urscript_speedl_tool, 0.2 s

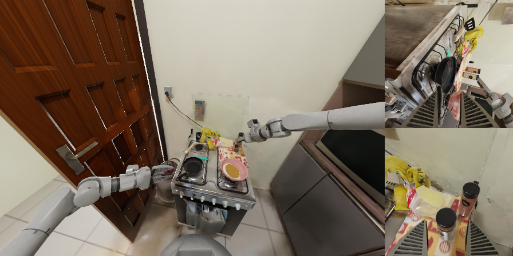R 358 508 638, -8 75 66, 99 0 11, 70. L -128 542 401, 78 35 51, 20 -92 33, 38. Base. Camera 665, 0 53 85, 100 0 0

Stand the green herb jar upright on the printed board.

speedl(in_tool([-0.024, 0.000, 0.055, 0.00, 0.00, 0.00]), a=5) # right
rq_move(102) # right
speedl(in_tool([0.000, 0.000, 0.000, 0.00, 0.00, 0.00]), a=5) # left
rq_move(171) # left
set_base([0.000, 0.000, 0.00])
